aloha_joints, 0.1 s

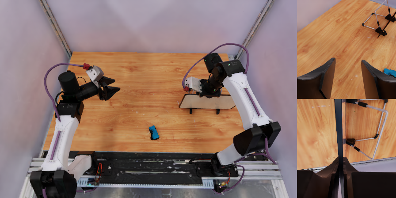R joints 15 89 96 -85 -6 -75, 290 -250 220, 17 15 -97, 99 -1 17, 5. L joints 2 57 51 -6 56 11, 294 179 300, 57 -81 -12, -82 -58 0, 44. Camera -169 29 956, 51 0 -86, 1 -100 0
[0.036, 0.987, 0.891, -0.107, 0.983, 0.184, 0.51, 0.255, 1.553, 1.671, -1.478, -0.099, -1.313, 0.06]

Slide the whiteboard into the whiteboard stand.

[0.036, 0.987, 0.891, -0.107, 0.983, 0.184, 0.52, 0.248, 1.584, 1.700, -1.484, -0.103, -1.320, 0.23]
